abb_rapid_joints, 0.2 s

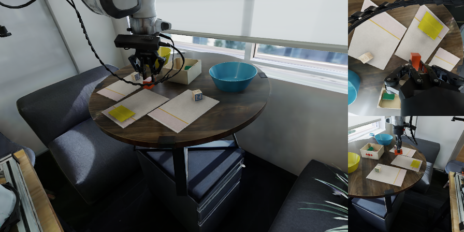R joints -9 16 5 -111 3 123 -38, 591 -30 79, -7 7 -100, -52 85 10, 30. Camera 232 -584 382, 51 62 -60, 71 -69 -11
MoveAbsJ [-8.8,15.6,4.8,-110.8,3.1,123.3,-38.5], vmax, fine, tool0;
g_MoveTo 29.7;

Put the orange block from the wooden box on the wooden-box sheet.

MoveAbsJ [-8.6,14.3,4.8,-116.0,4.2,128.5,-36.2], vmax, fine, tool0;
g_MoveTo 0.2;
